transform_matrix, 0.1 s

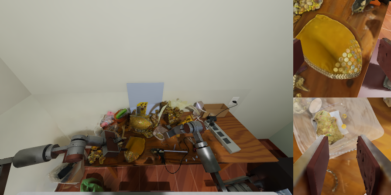R 554 -176 117, 45 23 -86, 47 -88 1, 24. L 412 159 189, 28 -61 -74, -90 -43 0, 66. Base. Camera 58 1 876, 80 0 -61, 0 -100 0
right matrix: 0.758 0.468 0.455 0.554 0.407 -0.884 0.231 -0.176 0.510 0.010 -0.860 0.117; gripper: 0.024
left matrix: 0.320 -0.904 0.285 0.412 -0.667 -0.428 -0.609 0.159 0.673 0.005 -0.740 0.189; gripper: 0.066
base: 0.000 0.000 0.000

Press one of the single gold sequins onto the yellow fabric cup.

right matrix: 0.778 0.396 0.488 0.567 0.340 -0.918 0.202 -0.172 0.528 0.009 -0.849 0.106; gripper: 0.014
left matrix: 0.257 -0.934 0.248 0.430 -0.675 -0.357 -0.646 0.154 0.691 -0.001 -0.722 0.174; gripper: 0.024
